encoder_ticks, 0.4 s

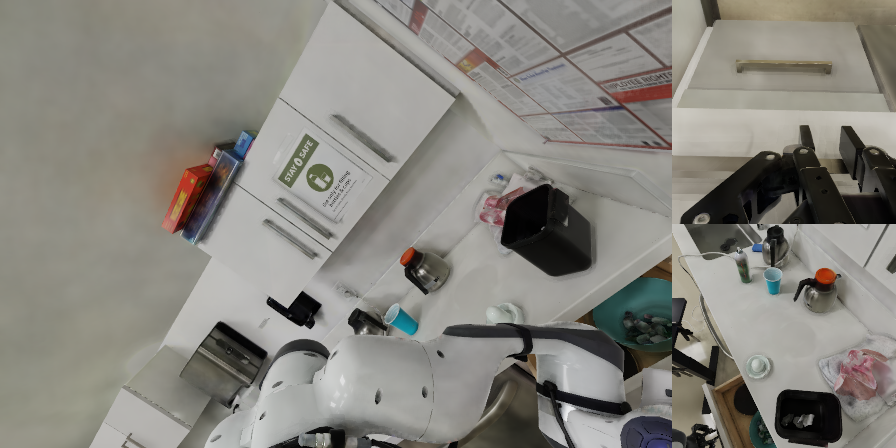R joints -60 52 11 -109 56 155 -136, 426 -408 -130, 44 22 -87, -47 88 -1, 26. Camera 108 -664 597, 66 75 -7, 40 -43 -81
1363,2643,2172,810,2688,3816,501,26

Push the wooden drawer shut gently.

1427,2657,2191,837,2691,3840,576,26
